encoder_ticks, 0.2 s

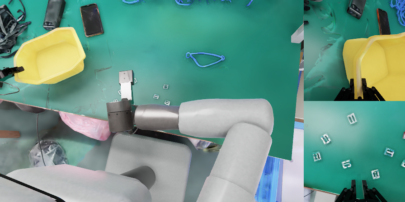R joints 72 17 -108 -108 141 6 -75, 288 15 35, 20 5 -98, 26 -97 0, 13. L joints 55 57 -47 -103 -108 49 5, 347 482 122, 64 -28 -72, 30 -77 57, 14. Camera 175 -166 873, 19 16 -97, 21 -97 -12
2869,2237,815,821,3648,2111,1199,13,2677,2696,1512,871,824,2607,2103,14

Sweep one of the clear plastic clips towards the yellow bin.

2870,2237,815,821,3648,2111,1199,13,2676,2697,1509,869,822,2606,2098,0
